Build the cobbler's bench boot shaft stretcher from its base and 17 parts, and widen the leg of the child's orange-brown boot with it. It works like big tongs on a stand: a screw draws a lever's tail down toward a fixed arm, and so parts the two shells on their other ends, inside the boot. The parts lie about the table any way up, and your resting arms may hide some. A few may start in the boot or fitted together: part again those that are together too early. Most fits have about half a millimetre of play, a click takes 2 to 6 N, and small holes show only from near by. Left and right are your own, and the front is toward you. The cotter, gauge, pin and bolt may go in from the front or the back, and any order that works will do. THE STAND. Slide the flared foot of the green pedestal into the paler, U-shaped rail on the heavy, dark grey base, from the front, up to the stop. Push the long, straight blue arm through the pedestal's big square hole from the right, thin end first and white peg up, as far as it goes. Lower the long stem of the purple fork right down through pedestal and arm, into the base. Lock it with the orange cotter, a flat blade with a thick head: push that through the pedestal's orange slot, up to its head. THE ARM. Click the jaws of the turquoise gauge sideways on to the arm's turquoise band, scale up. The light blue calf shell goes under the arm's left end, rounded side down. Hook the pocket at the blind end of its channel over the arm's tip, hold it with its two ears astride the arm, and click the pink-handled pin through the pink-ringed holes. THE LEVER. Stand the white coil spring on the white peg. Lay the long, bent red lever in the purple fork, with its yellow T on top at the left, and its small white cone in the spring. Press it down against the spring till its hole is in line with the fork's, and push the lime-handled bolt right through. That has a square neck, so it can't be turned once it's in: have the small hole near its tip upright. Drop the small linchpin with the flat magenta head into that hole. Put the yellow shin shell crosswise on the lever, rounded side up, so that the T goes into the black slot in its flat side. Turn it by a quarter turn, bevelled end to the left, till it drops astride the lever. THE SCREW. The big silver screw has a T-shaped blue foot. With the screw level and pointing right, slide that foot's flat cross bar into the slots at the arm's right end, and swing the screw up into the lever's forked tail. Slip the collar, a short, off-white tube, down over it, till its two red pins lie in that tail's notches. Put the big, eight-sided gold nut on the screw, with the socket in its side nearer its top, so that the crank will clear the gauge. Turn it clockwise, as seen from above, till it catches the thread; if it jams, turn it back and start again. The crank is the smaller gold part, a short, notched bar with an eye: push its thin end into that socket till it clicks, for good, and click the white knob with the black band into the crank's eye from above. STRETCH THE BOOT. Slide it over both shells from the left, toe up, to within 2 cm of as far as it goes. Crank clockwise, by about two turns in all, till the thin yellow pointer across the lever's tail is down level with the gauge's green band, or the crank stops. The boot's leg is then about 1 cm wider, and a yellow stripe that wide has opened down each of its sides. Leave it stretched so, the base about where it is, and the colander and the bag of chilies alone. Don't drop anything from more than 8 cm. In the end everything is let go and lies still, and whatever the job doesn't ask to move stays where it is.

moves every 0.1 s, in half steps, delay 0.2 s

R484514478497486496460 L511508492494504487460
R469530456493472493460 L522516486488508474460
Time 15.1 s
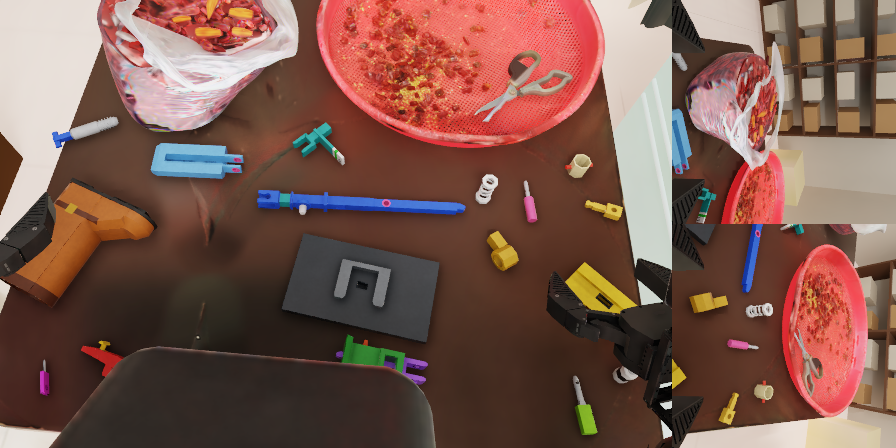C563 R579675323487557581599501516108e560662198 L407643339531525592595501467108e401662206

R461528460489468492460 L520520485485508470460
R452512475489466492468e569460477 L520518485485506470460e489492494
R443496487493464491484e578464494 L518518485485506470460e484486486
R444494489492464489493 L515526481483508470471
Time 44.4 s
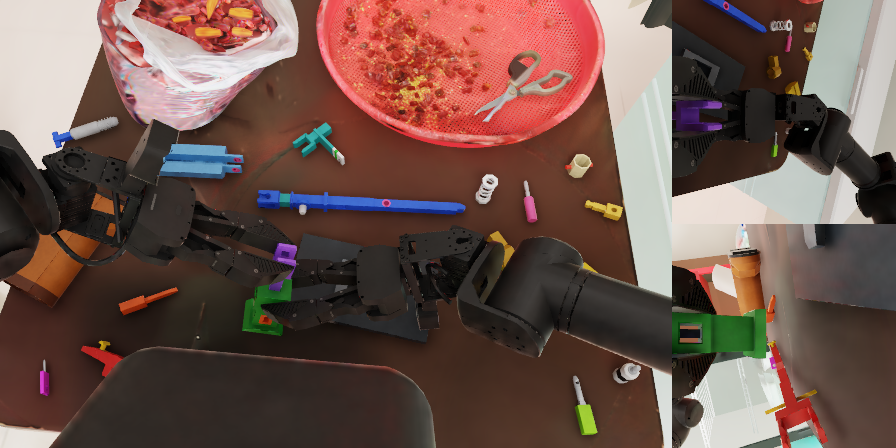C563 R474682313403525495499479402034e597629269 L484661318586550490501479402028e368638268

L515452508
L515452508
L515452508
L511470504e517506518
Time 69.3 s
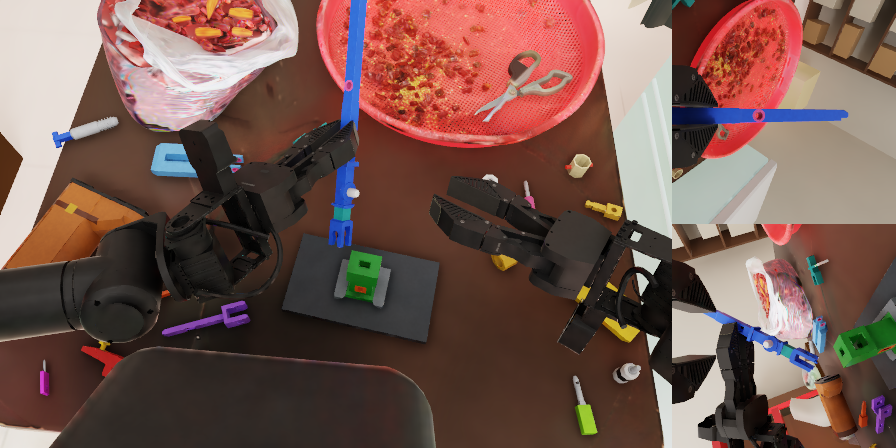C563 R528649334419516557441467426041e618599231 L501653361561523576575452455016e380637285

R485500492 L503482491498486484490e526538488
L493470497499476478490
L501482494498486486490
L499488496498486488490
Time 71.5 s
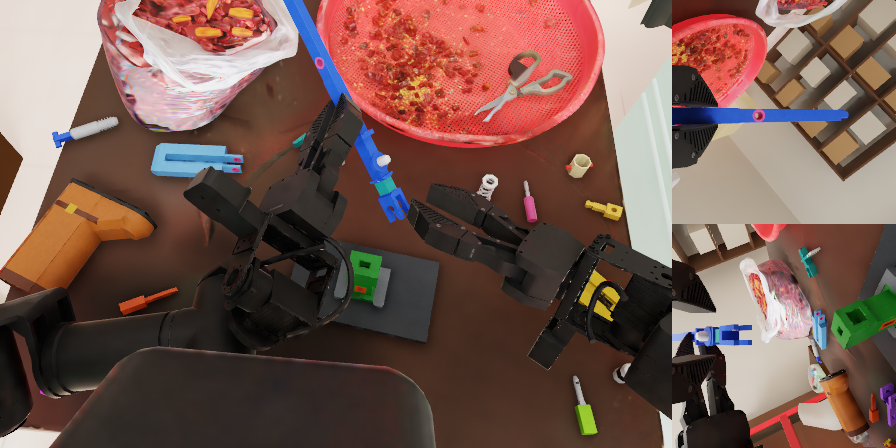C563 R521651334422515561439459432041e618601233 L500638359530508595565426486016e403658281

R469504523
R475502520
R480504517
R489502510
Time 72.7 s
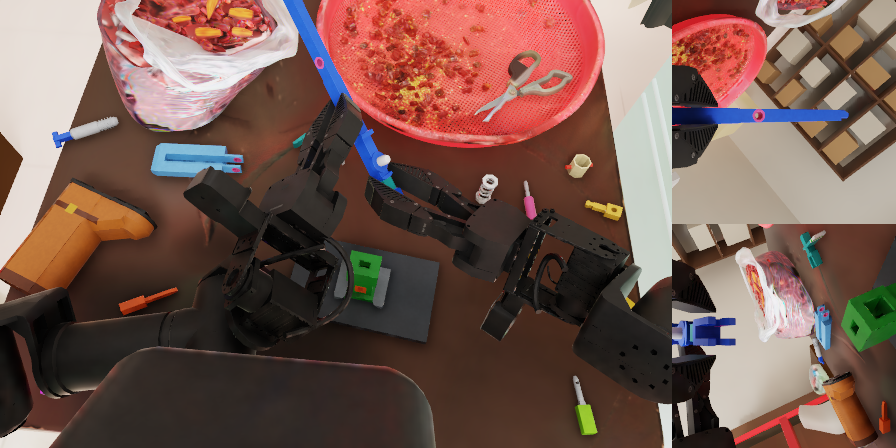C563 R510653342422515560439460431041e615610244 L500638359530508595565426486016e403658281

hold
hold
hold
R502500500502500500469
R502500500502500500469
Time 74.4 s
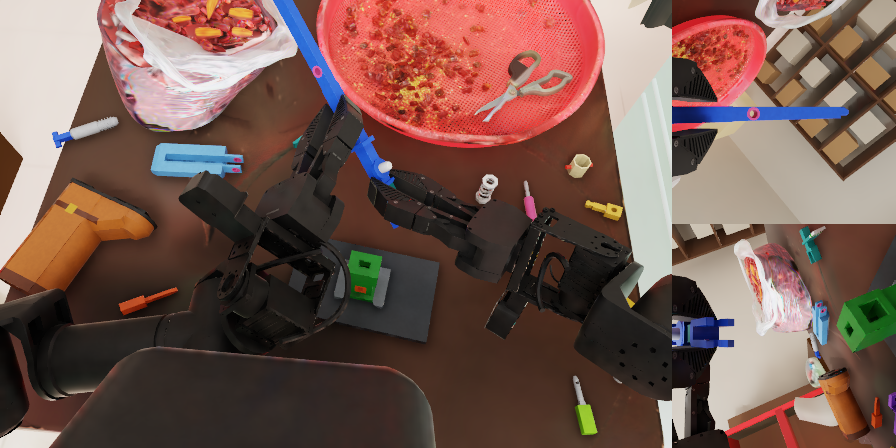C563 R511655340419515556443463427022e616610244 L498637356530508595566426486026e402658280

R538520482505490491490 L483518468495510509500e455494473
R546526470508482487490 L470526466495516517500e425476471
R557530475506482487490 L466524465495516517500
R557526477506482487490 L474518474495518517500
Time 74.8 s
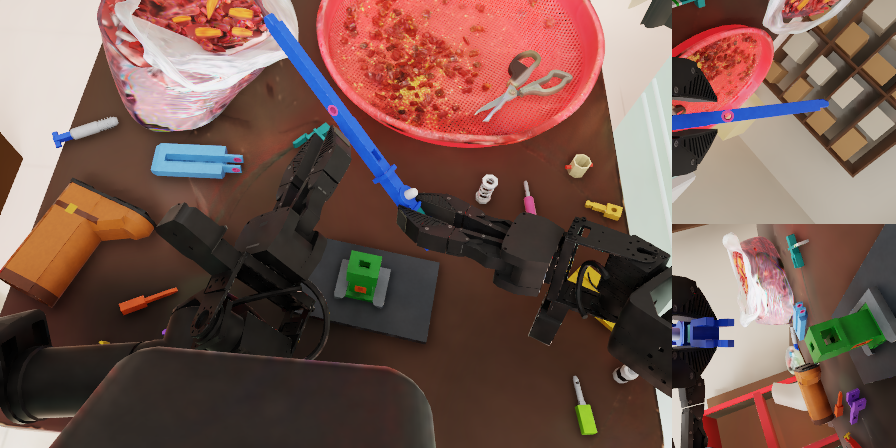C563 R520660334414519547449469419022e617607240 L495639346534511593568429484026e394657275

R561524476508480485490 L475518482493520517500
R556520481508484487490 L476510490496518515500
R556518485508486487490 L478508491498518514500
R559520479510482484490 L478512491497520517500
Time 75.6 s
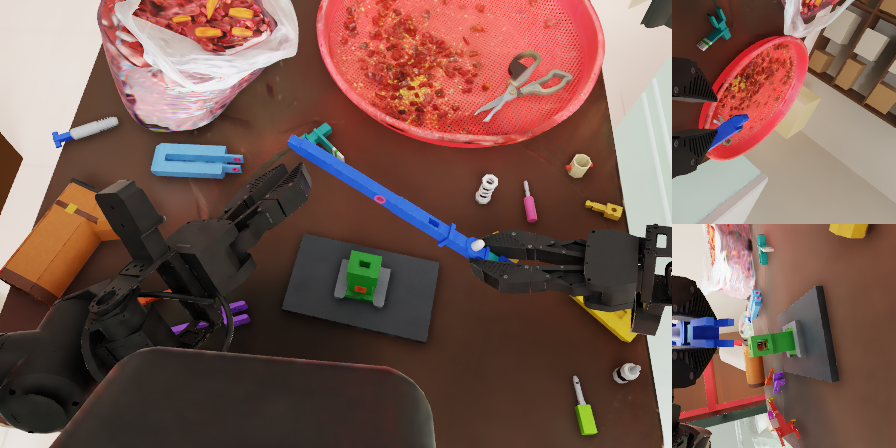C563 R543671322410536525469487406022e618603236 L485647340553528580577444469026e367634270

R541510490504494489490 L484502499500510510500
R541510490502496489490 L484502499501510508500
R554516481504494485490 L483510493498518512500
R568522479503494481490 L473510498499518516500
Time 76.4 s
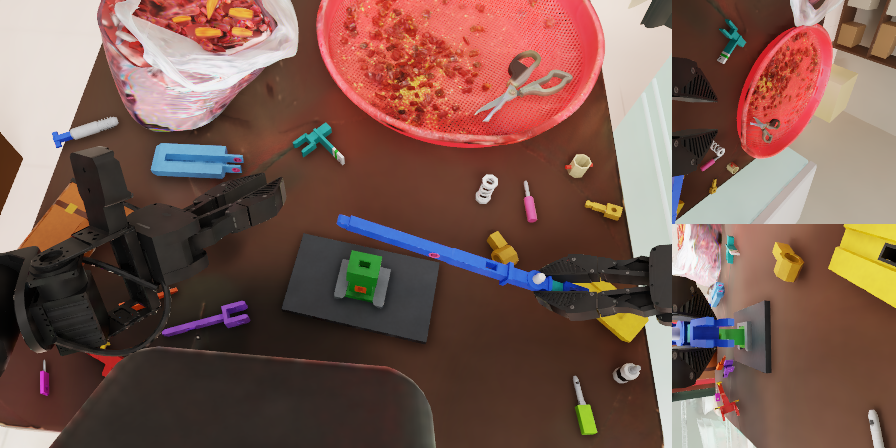C563 R564678315417553518478498403022e618600232 L479650337564540565576456452026e356614263

R541514488500500490490 L478506503502508510500
R541520488498500490490 L478506503502510510500
R552528484498500488490 L477512496502516514500
R562534482498502486490 L468510503504516515500
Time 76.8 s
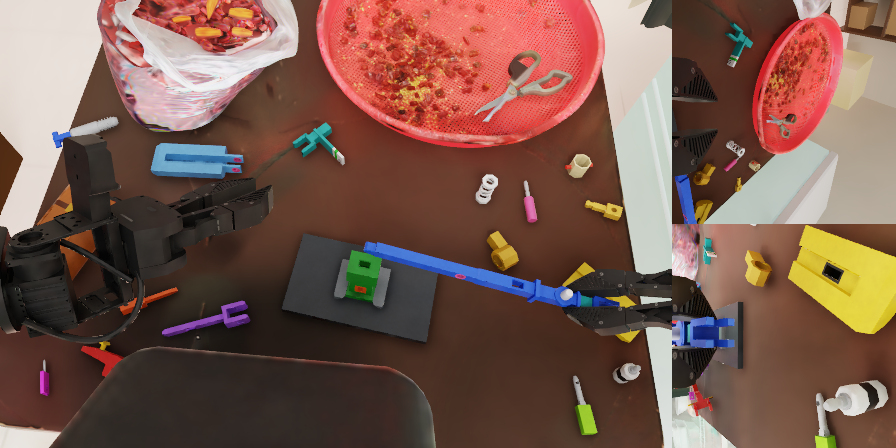C563 R574682311422560517478500402022e619598230 L475652336567545559574462445026e354609260

R539522488498502490490 L480506503502510510500
R519526495498502490490 L472510502504514514500
R512538500498500488490 L466518491507526519500
R504526499497500494490 L453520497509526521500
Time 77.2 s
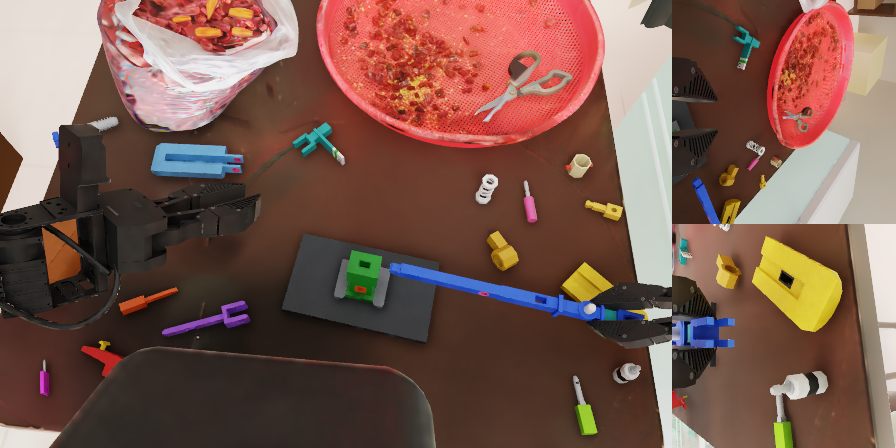C563 R584689309428568517477501403022e619598229 L471654334570551550569469434026e353605257

R498508500 L453520495509526521500
L450526490510524523500
L454526489512522522500
L468516493506514513500
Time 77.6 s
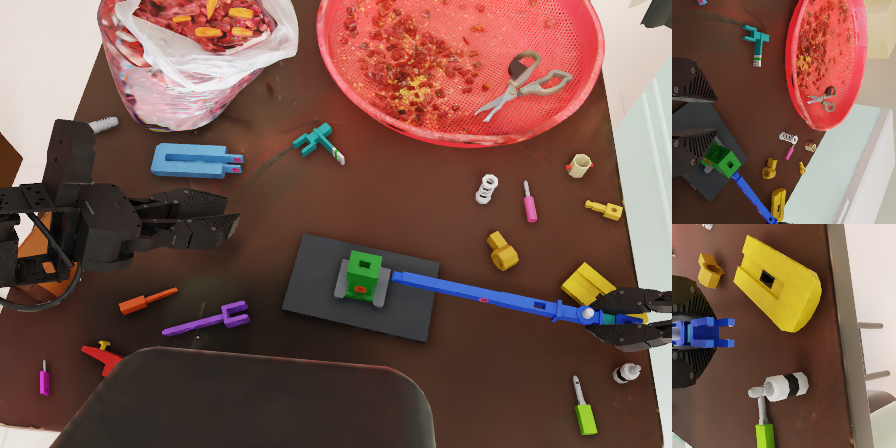C563 R585693308431571516477500403022e618599230 L464659332572558538556484419026e352601254

L476514492503508508500
L474518490506508509500
L477520485503506508500
L483516484501506506500
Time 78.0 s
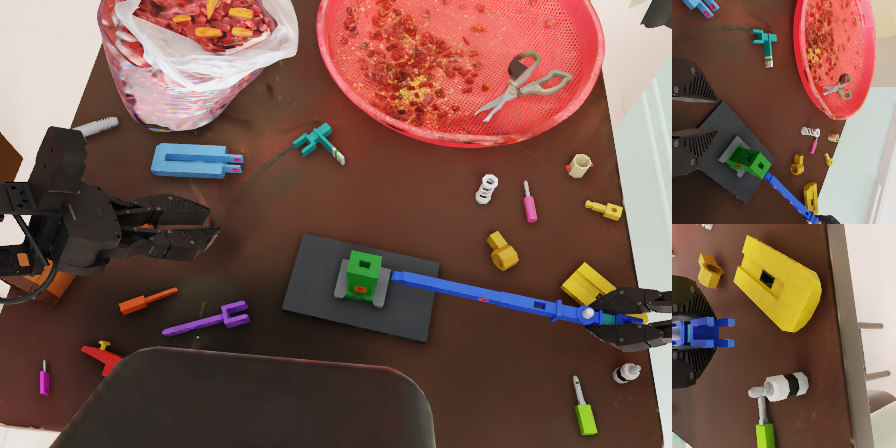C563 R585693308431570516477500403022e618599230 L458662330570563534548494413026e352599252

L486514486501504506500
L487512492501502504500
L489510492501504504500
L487512492
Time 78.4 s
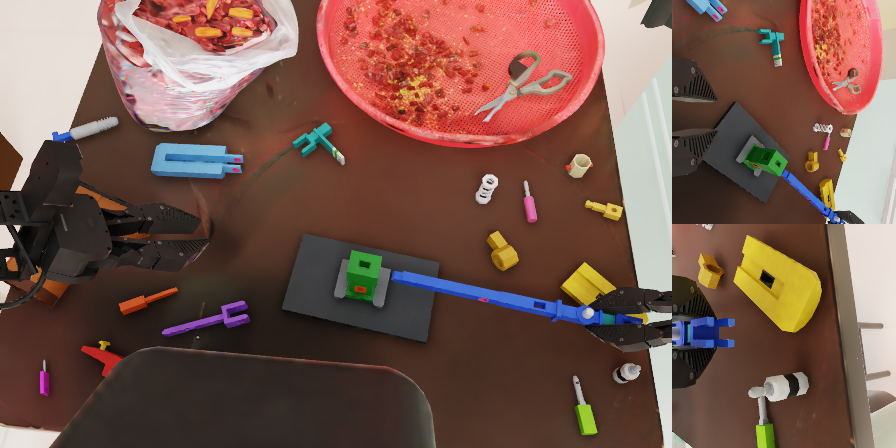C563 R585693308431570516477500403022e618599230 L455665327568565533545498411026e352597250

L487512494501502504500
L489512492
L491506495e500486498
L495504497e500488500
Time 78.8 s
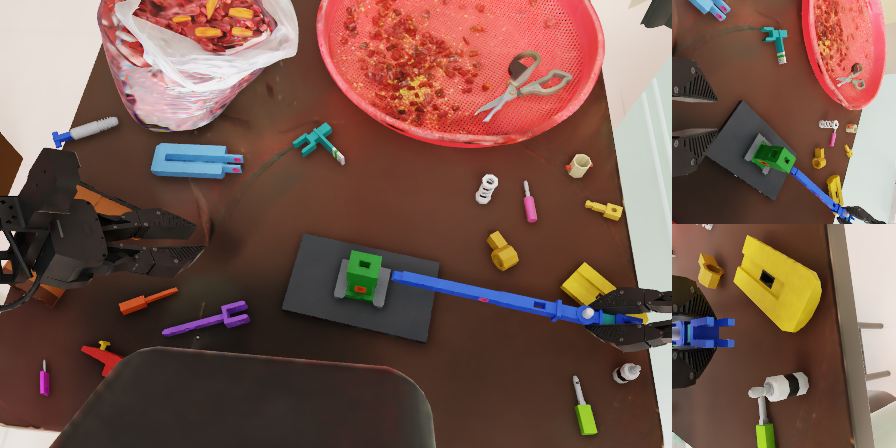C563 R585693308431570516477500403022e618599230 L453666326568566532543500410026e352596249

L496504499
L496502501
L496502501
L496502501
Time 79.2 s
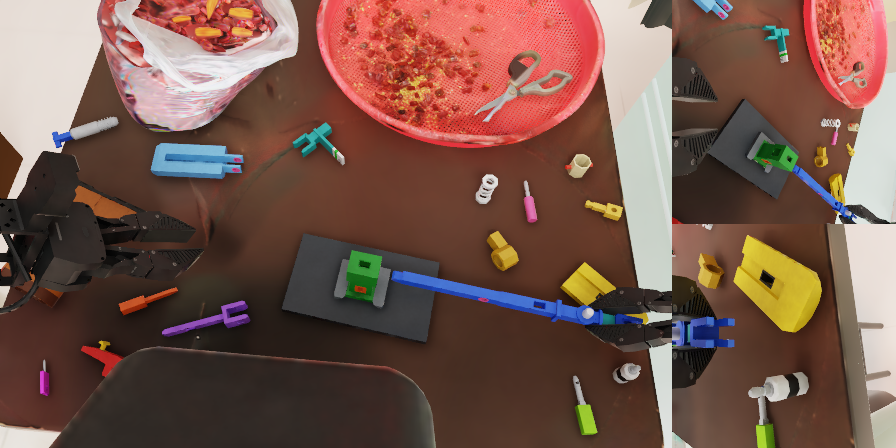C563 R585693308431570516477500403022e618599230 L453667325568566531542500409026e352595249

L496502501
hold
hold
hold
hold
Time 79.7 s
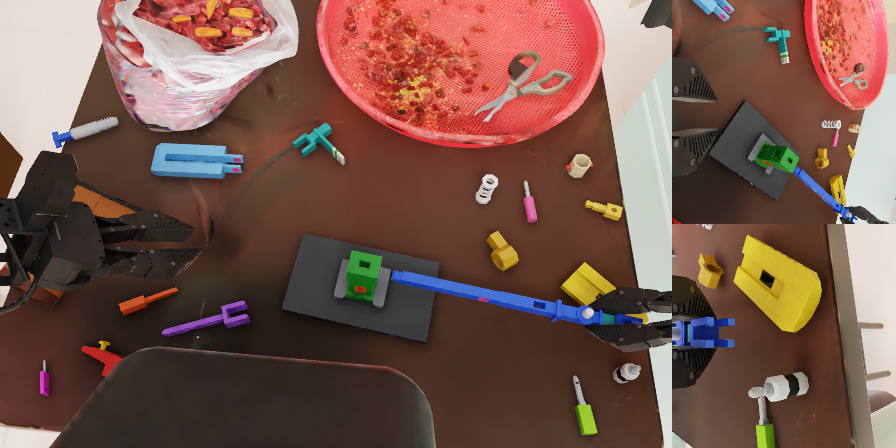C563 R585693308431570516477500403022e618599230 L452667326567567532543500410026e352595249

R494500501
R488500502
R486498502
R488498504
R489498506
R493498505
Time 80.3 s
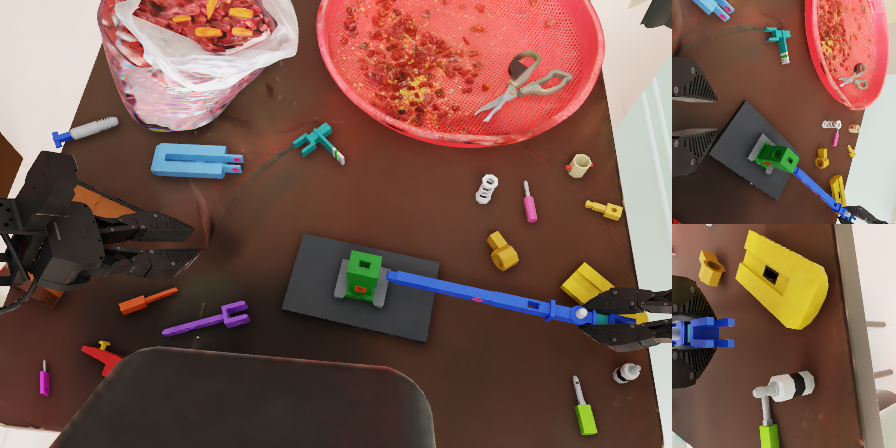C563 R583693309431570516477500403022e618599230 L452667326567567532543500410026e352595249

R492496503
R492496503
R493496505
R495498505
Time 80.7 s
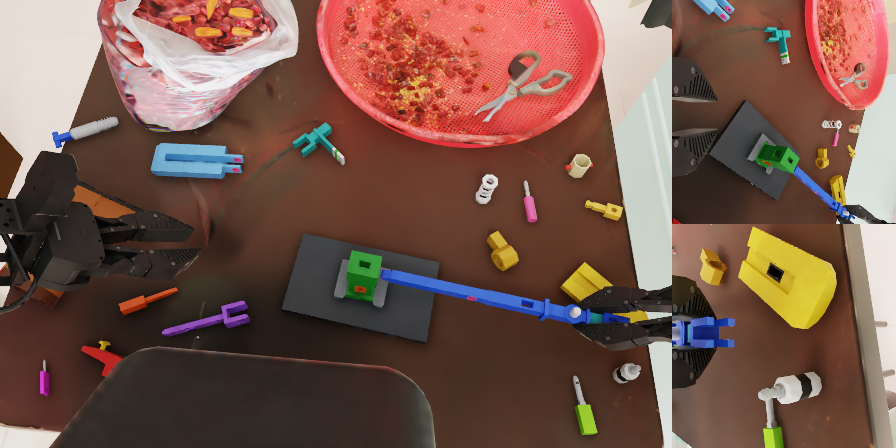C563 R581693309431570516477500403022e618599230 L452667326567567532543500410026e352595249

R493498505
R491498506
R491496506
R490496504
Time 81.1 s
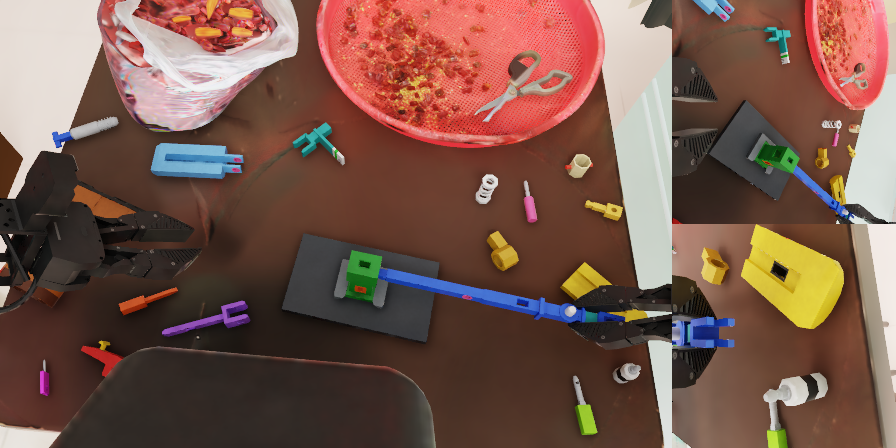C563 R579693309431570516477500403022e618599230 L452667326567567532543500410026e352595249

R490496504
R493498505
R491498506
R489498506
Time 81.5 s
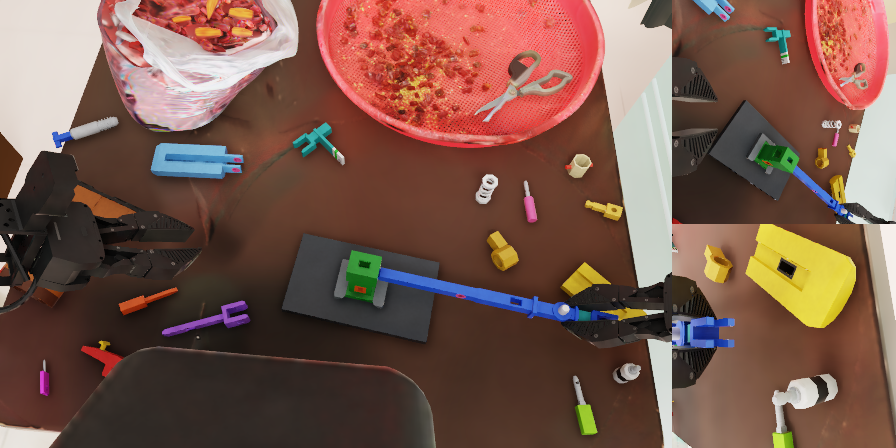C563 R577693310431570516477500403022e618599230 L452667326567567532543500410026e352595249

R488498504
R489498506
R487498506
R487498506
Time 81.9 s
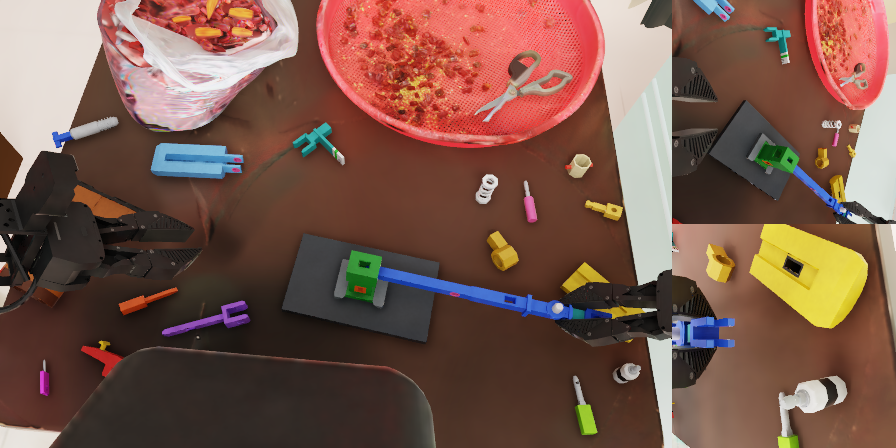C563 R575693310431570516477500403022e618599231 L452667326567567532543500410026e352595249

R486498504
R488496504
R488496504
R487498506
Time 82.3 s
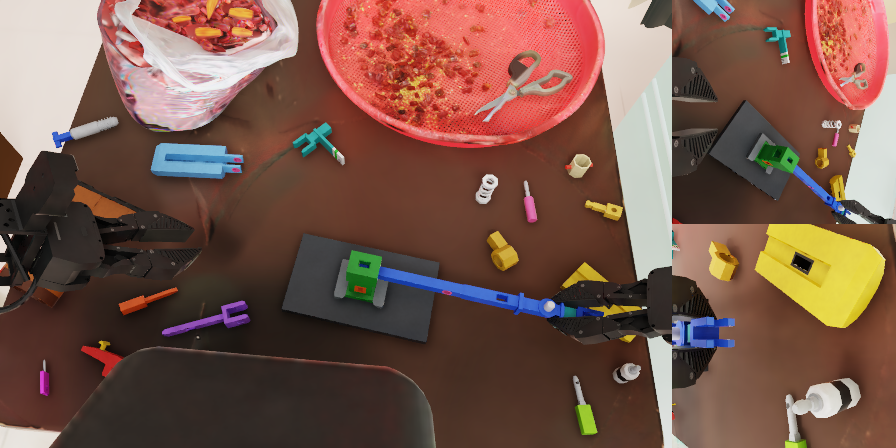C563 R573693311431570516477500403022e618599231 L452667326567567532543500410026e352595249

R487498506
R487498506
R489496506
R487496506
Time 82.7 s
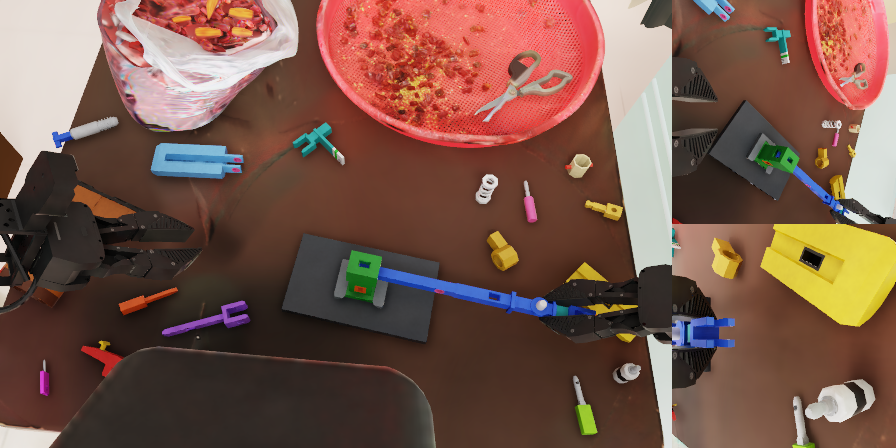C563 R570693312431570516477500403022e618599231 L452667326567567532543500410026e352595249

R487498506
R487498506
R489496506
R489496506
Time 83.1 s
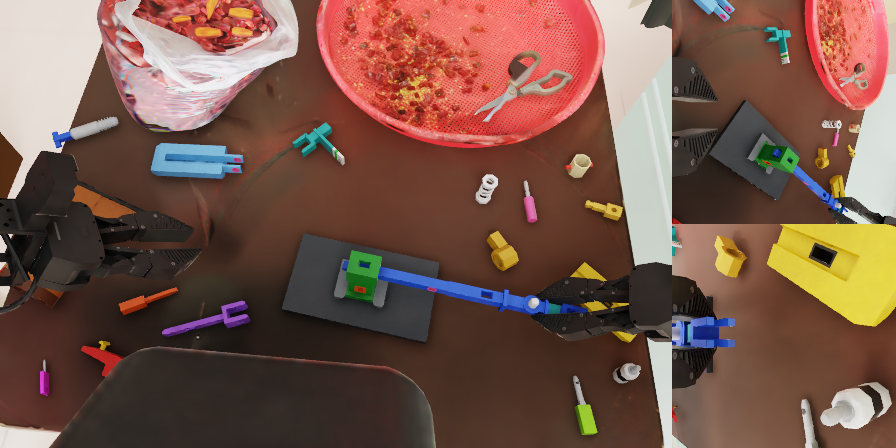C563 R568693312431570516477500403022e618600232 L452667326567567532543500410026e352595249

R487498506
R487498506
R486496504
R486496504
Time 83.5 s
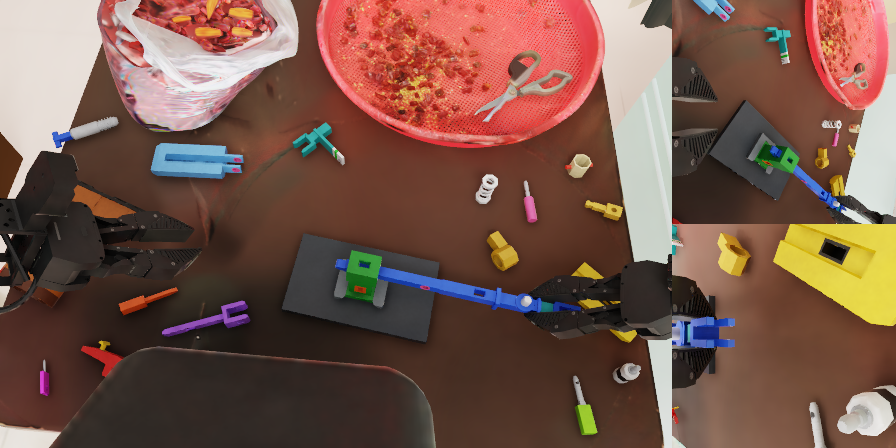C563 R565693313431570516477500403022e618600232 L452667326567567532543500410026e352595249

R487498506
R487498506
R487496506
R489496506
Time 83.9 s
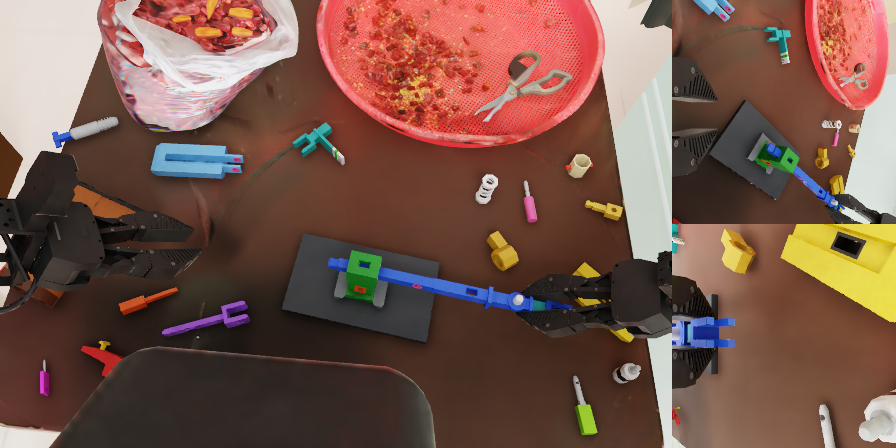C563 R562693313431570516477500403022e618600233 L452667326567567532543500410026e352595249

R489498506
R487498506
R487496506
R487496506
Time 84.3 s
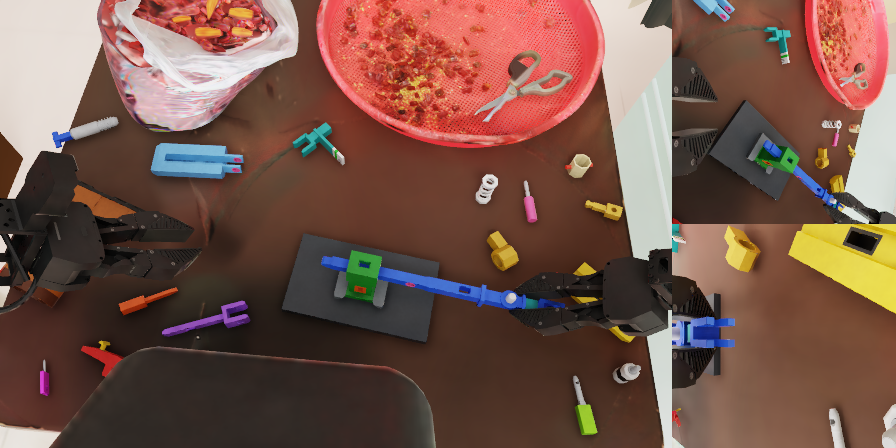C563 R560693314431570516477500403022e618601234 L452667326567567532543500410026e352595249

R487496506
R486498504
R486498504
R487496506
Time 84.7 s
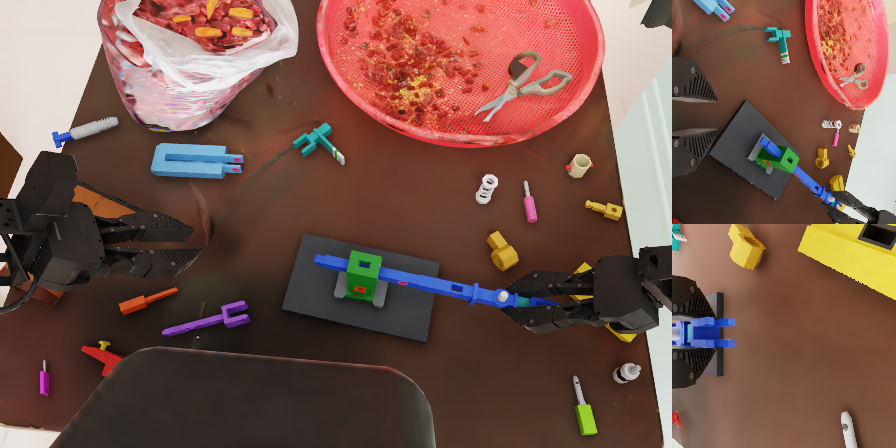C563 R557693315431570516477500403022e618601234 L452667326567567532543500410026e352595249

R487496506
R487496506
R487498506
R487498506
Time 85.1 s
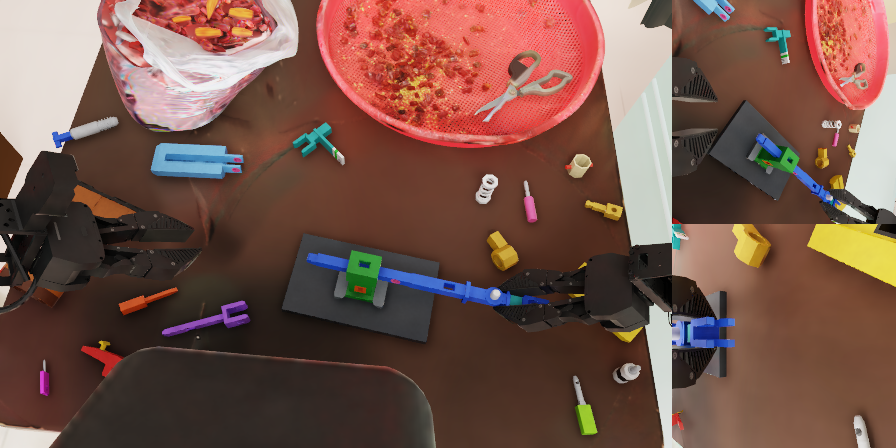C563 R555693315431571516477500403022e618602235 L452667326567567532543500410026e352595249

R486496504
R488496504
R487498506
R487498506
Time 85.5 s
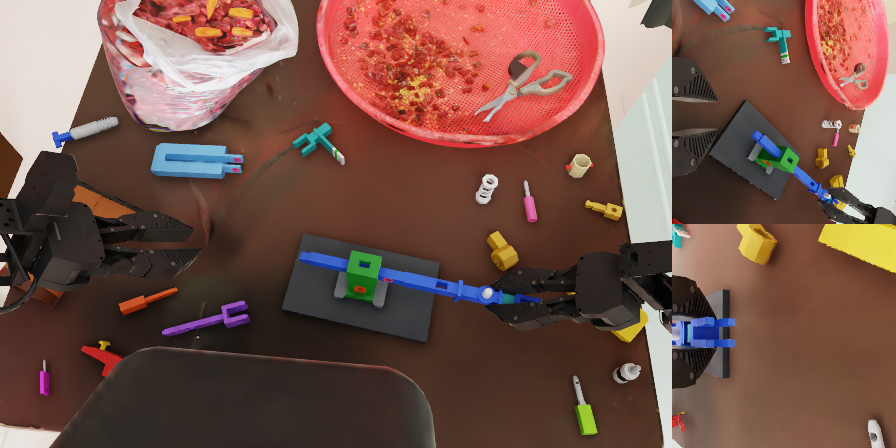C563 R552693316431570516477500403022e618602236 L452667326567567532543500410026e352595249

R487496506
R487496506
R487496506
R486496504
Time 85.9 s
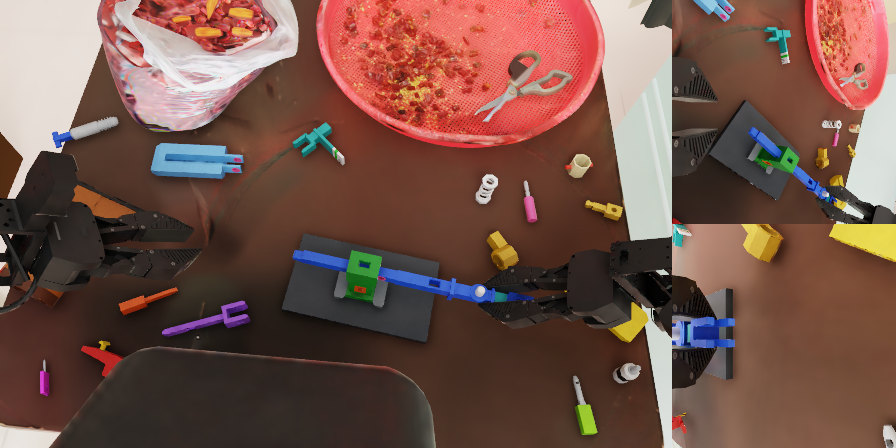C563 R550693316431570516477500403022e618603237 L452667326567567532543500410026e352595249

R487498506
R487498506
R487496506
R486496504
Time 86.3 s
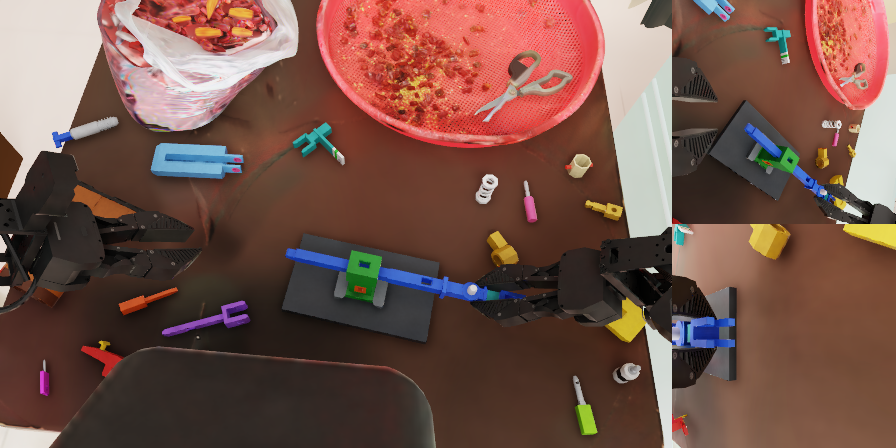C563 R547693317431570516477500403022e618604238 L452667326567567532543500410026e352595249

R486496504
R487498506
R487498506
R487496506
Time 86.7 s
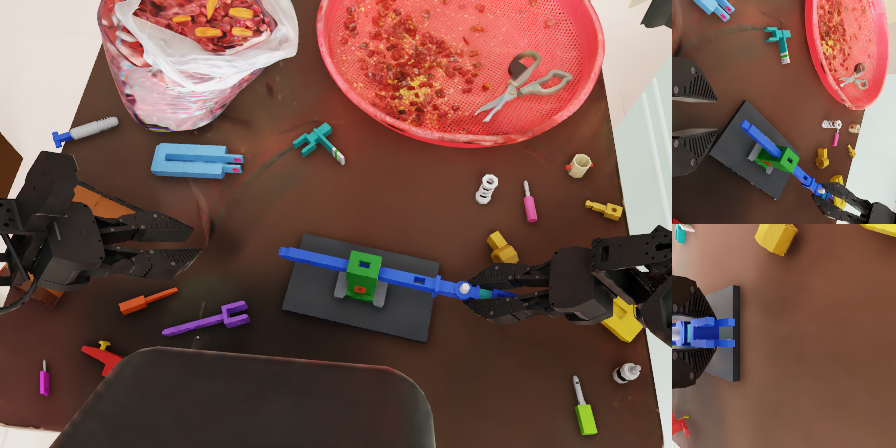C563 R544693318431570516477500403022e617604239 L452667326567567532543500410026e352595249

R486496504
R486498504
R486498504
R486498504
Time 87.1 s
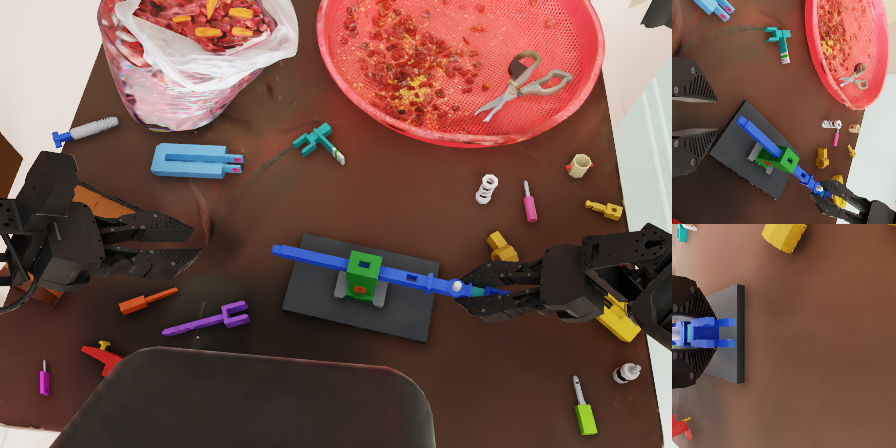C563 R542693318431570516477500403022e617605241 L452667326567567532543500410026e352595249

R486498504
R487498506
R489498506
R488498504
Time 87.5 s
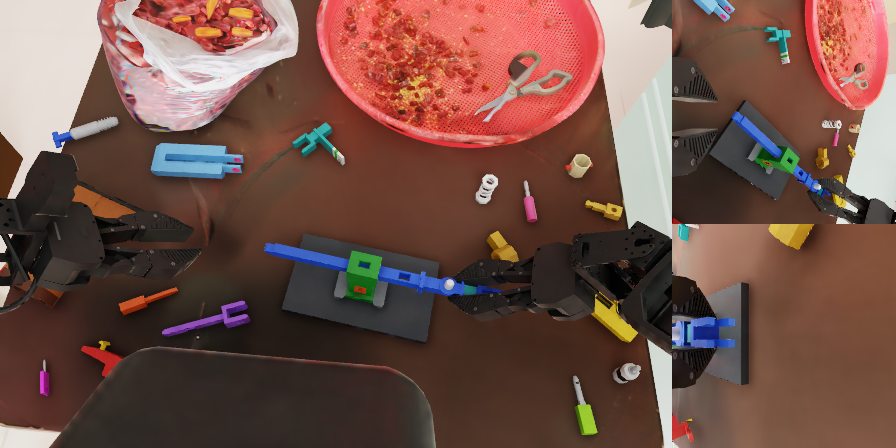C563 R540693319431570516477500403022e617606242 L452667326567567532543500410026e352595249

R486498504
R486498504
R486498504
R488498504
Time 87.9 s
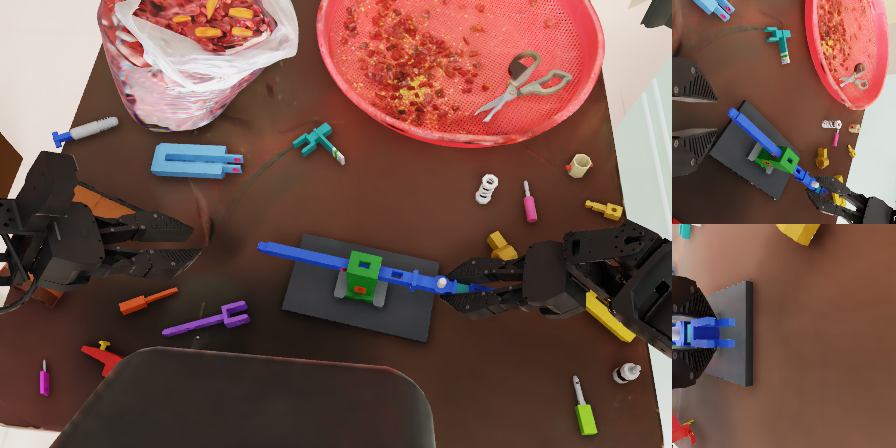C563 R537693320431570516477500403022e616607243 L452667326567567532543500410026e352595249

R486498504
R486498504
R486498504
R488498504
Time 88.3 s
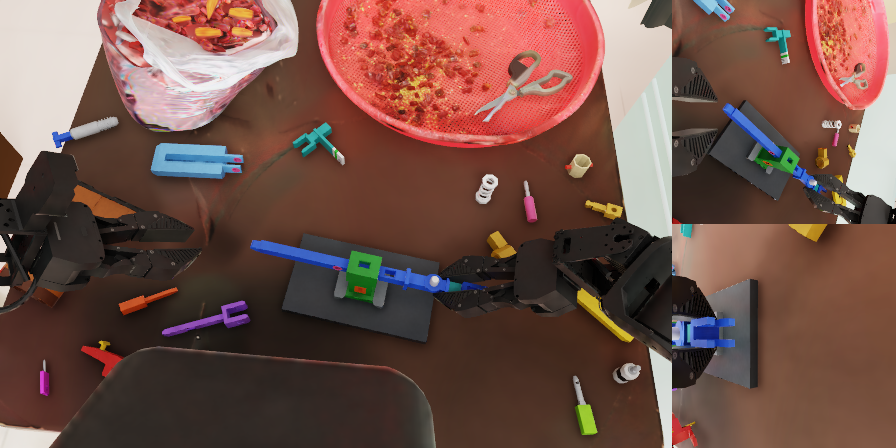C563 R534693320431570516477500403022e616608244 L452667326567567532543500410026e352595249

R487498506e497514505
R500500500
R500500500
hold
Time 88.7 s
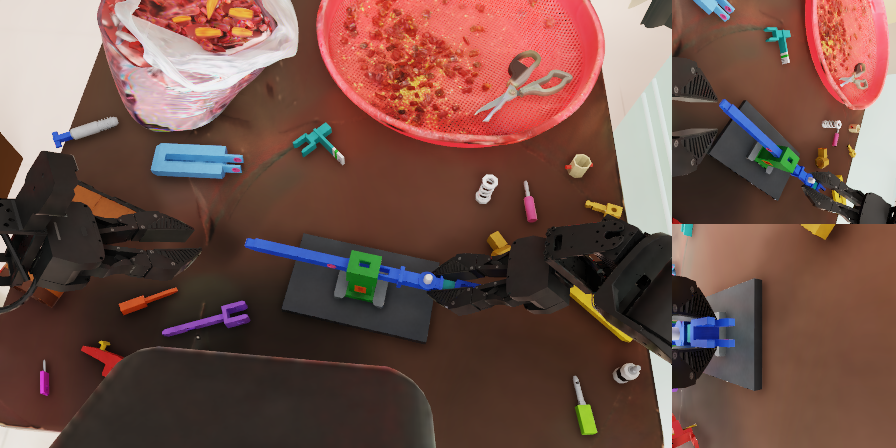C563 R532693321431571516477500403022e615609245 L452667326567567532543500410026e352595249

hold
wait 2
R500496502500500498490
R500494502499500496490
R496496503
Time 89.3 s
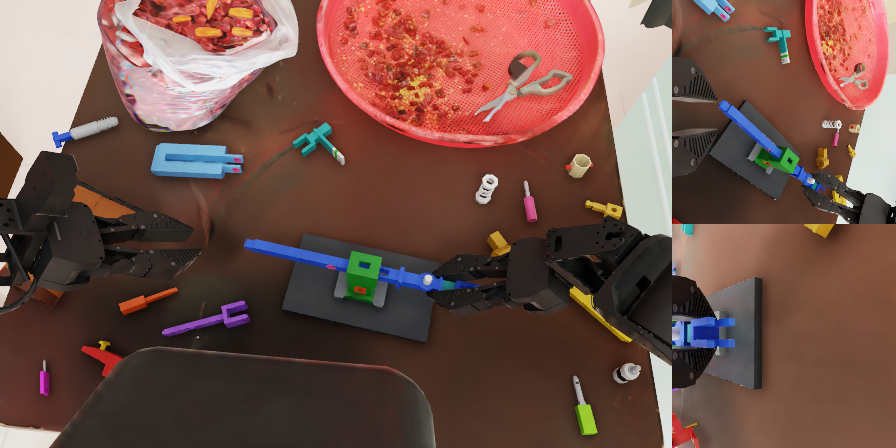C563 R532693321431571516477500403022e615609245 L452667326567567532543500410026e352595249

R492496503
R488498502
R486498502
R486498504
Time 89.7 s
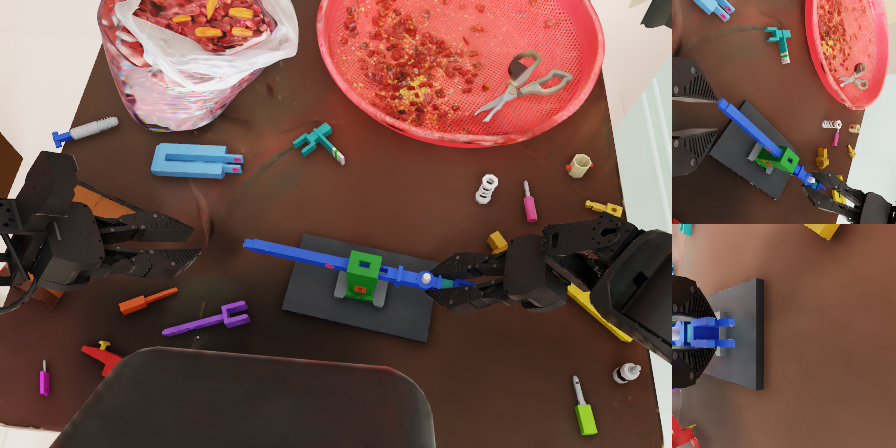C563 R532693321432572516477500403022e615610246 L452667326567567532543500410026e352595249

R486498504
R486498502
R486498502
R486498504
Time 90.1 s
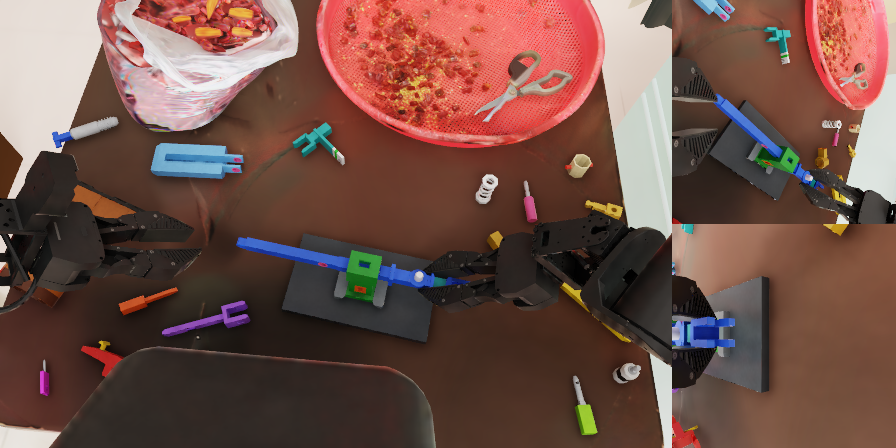C563 R529693322432572516477500403022e615611247 L452667326567567532543500410026e352595249

R486498504
R488498502
R492498501
R494498501
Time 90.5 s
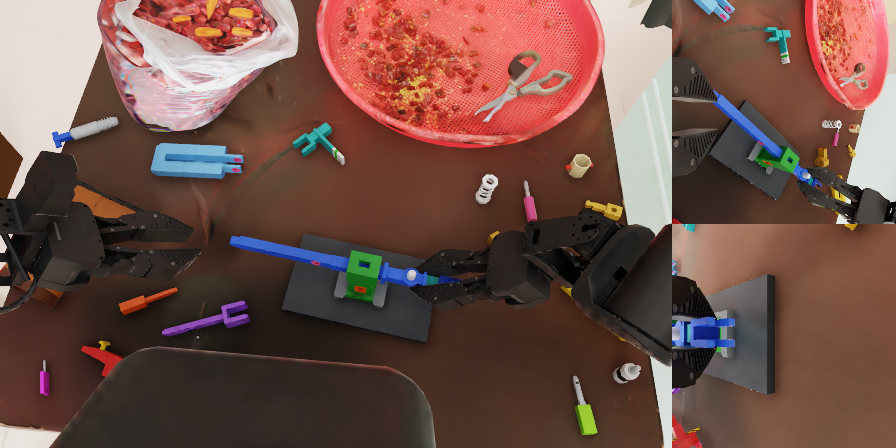C563 R527693322432572516477500403022e614612249 L452667326567567532543500410026e352595249

R494498501
R494498501
R494496501
R492496499
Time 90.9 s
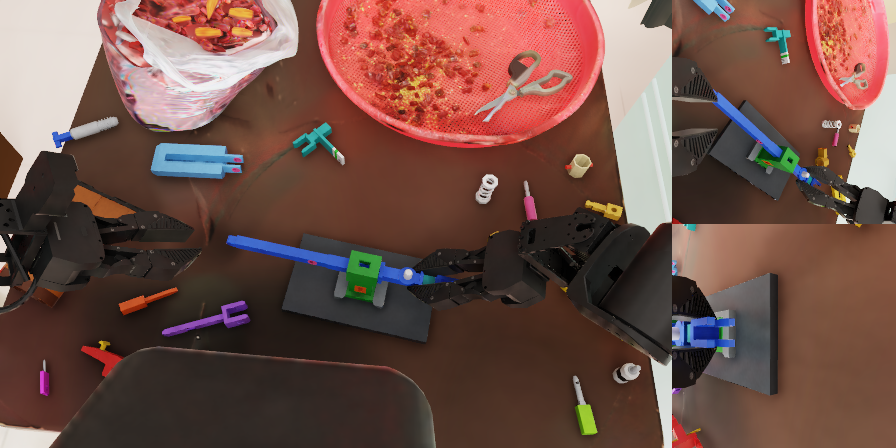C563 R526693322432572516477500403022e614612250 L452667326567567532543500410026e352595249

R494496499
R494498501
R494498501
R494498499
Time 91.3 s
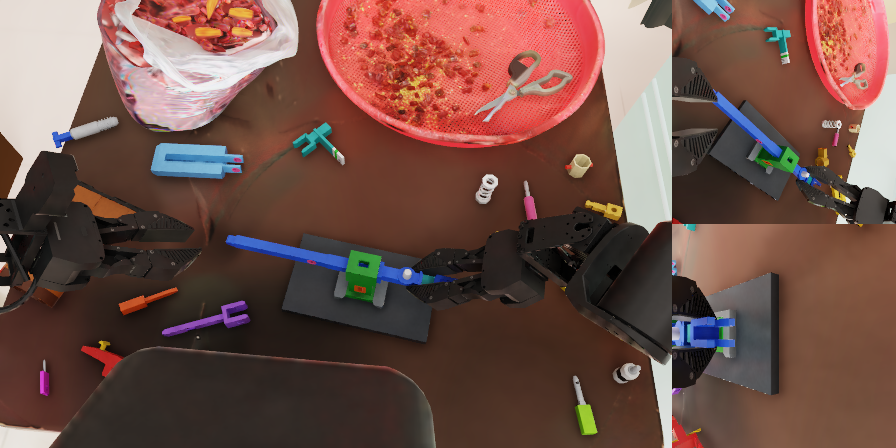C563 R525692323432572516477500403022e614612250 L452667326567567532543500410026e352595249

R494498499
R494498501
R494498501
R494498499
R496498501502498502514 L500500500500502500532
R498498502502498502512 L500500500500502500532
R519478495500498502509 L529500493497502509523
R543458487 L558500483495504519508
R549448492 L574488478497508517500
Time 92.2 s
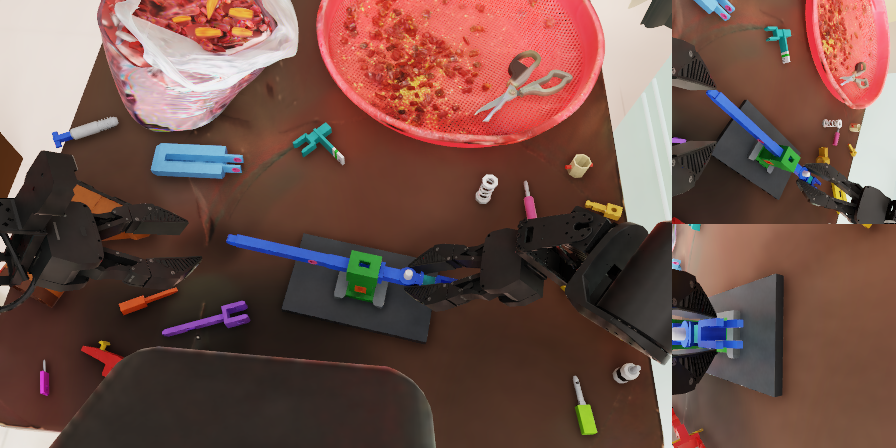C563 R525691322431571516478500402031e614611249 L452668325566568531543499410053e352596250

R547448493499494504500 L566492484497506517500
R551446492495488509500 L565498486495506519500
R557452499497490509500 L563498488497508519500
R562464498497492509500 L552504494497506519500
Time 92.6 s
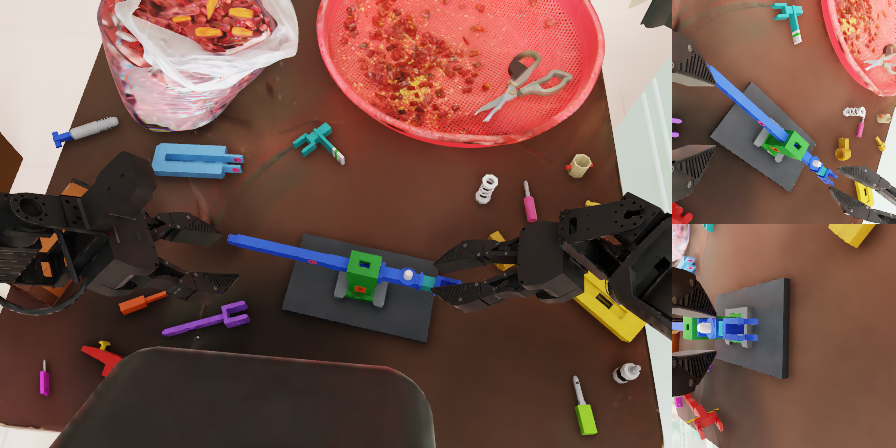C563 R533681319428569511483497402032e616606243 L464670321556579525541500409057e357608266

R570472495495492509500 L545516493495504519500
R572478495495492509500 L541522493493504519500
R574484494500500500500 L535528492493506521500
R576488492503508493500 L532532495493504521500
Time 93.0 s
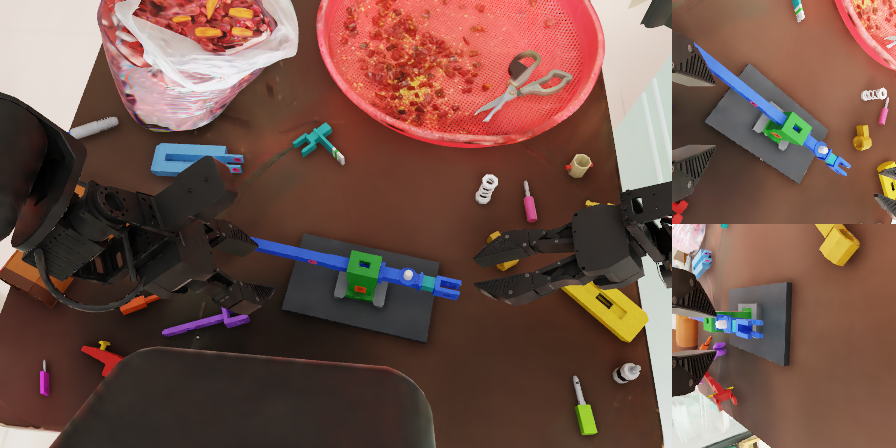C563 R545673318423563503491493401032e617602240 L474672318544588520538502407057e371619286

R573486489503510491500 L529534493491504522500
R571484489506514487500 L525540494492504524500e566466556
R573478490507520483500 L521546495492504526500e571460554
R555480491506516485500 L512536498493504521500
